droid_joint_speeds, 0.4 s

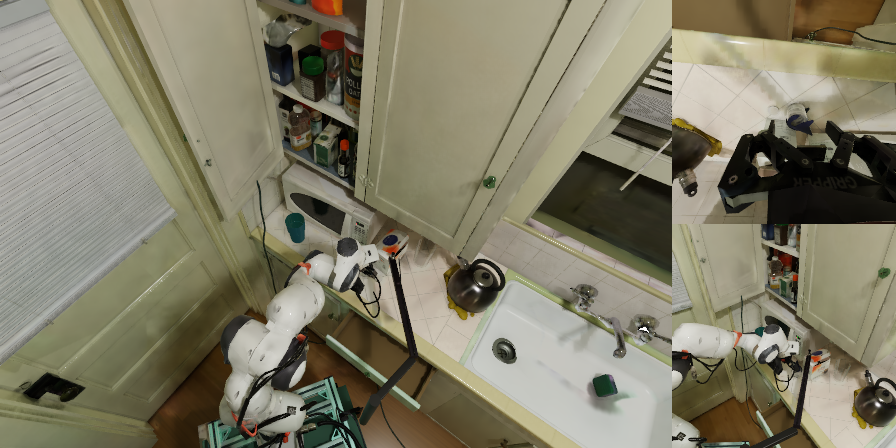R joints -24 2 -27 -128 -2 150 3, 388 -473 115, 18 -27 -95, 79 61 -2, 89. Camera -208 -160 1372, 55 -19 -81, -33 -95 0

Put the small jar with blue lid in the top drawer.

[-0.01, 0.04, 0.01, 0.05, 0.03, -0.03, -0.02, 0.00]
